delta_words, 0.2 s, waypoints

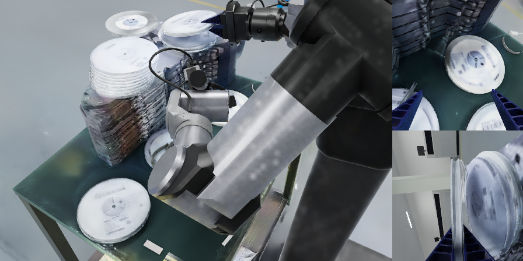R 21 482 959, -85 18 50, 15 98 -9, 11. L 24 637 745, 8 63 77, 96 -25 11, 101. Camera 733, -1 70 72, 100 1 0

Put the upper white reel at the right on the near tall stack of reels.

R left 7 down 12 away 3 tipaway 0 close 11 L right 0 close 1
